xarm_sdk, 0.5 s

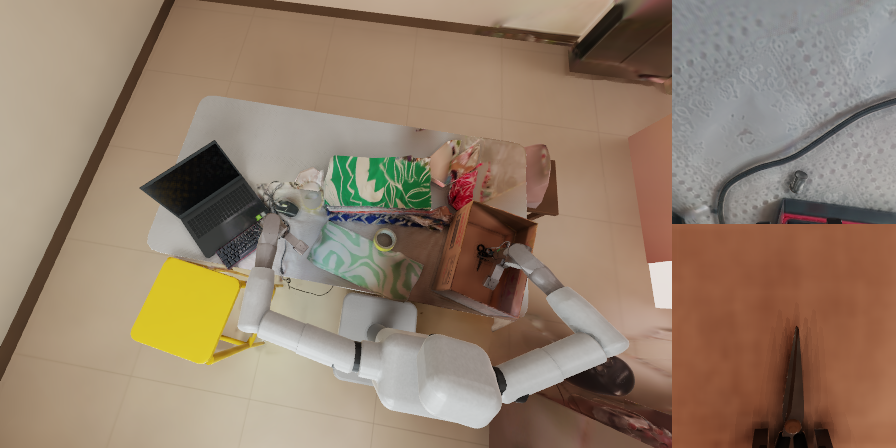R 450 -354 21, 14 -3 -99, 29 96 1, 27. L 397 582 63, 7 13 -99, -88 47 0, 33. Camera 149 284 1251, 27 5 -96, 16 -99 0
right.set_servo_cartesian([450.2, -353.9, 20.6, 179.4, 8.1, 163.0])
right.set_gripper_position(321)
left.set_servo_cartesian([397.0, 581.9, 62.9, -180.0, 8.8, -118.3])
left.set_gripper_position(398)

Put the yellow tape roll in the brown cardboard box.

right.set_servo_cartesian([451.1, -353.8, 20.7, 179.5, 7.9, 163.3])
right.set_gripper_position(495)
left.set_servo_cartesian([396.8, 582.0, 62.8, -179.9, 8.8, -118.2])
left.set_gripper_position(404)
